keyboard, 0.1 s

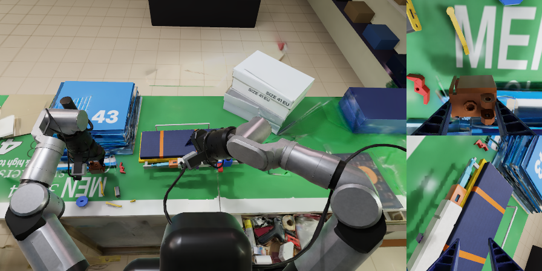R -20 697 446, -59 75 29, -48 -62 62, 35. L -398 850 461, 3 100 -7, -100 2 -8, 50. Camera 922, 3 81 59, 100 -4 0

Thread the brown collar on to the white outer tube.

R> d9 s16 i3 q4 z15 L> d20 r9 s11 k1 l2 x43
